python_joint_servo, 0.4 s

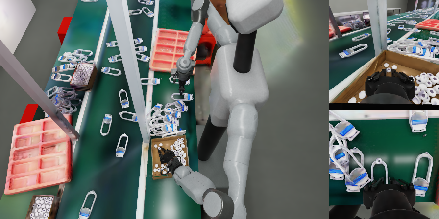R joints 16 16 -89 133 137 -18 63, 217 -241 16, 0 0 -100, 1 -100 0, 20. L joints -12 -16 103 -108 -52 -18 -1, 349 172 19, 48 -69 -54, -82 -57 0, 17. Camera 306 632 1272, 1 -51 -86, -100 -3 0
right.servo_j([0.281, 0.287, -1.551, 2.319, 2.394, -0.309, 1.093])
right.gripper.move(0.020)
left.servo_j([-0.218, -0.271, 1.805, -1.877, -0.904, -0.321, -0.012])
left.gripper.move(0.017)

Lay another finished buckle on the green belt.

right.servo_j([0.281, 0.291, -1.552, 2.313, 2.400, -0.315, 1.091])
right.gripper.move(0.000)
left.servo_j([-0.303, -0.161, 1.785, -1.981, -0.899, -0.219, 0.057])
left.gripper.move(0.007)
